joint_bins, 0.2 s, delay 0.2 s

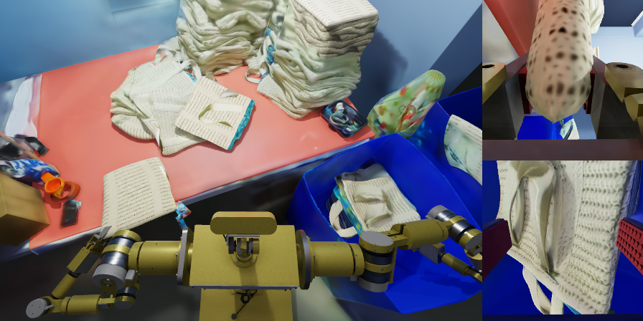R joints -49 17 -73 -43 82 -78 122, 197 -809 -152, 67 25 -70, -66 -24 -71, 82. L joints -65 -75 -6 -80 -121 122 -10, 157 608 46, 87 -50 4, -3 2 100, 26. Camera -113 -5 1192, 47 2 -88, 1 -100 -2

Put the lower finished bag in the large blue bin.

128 128 128 128 128 128 128 255 129 128 125 121 122 126 119 0
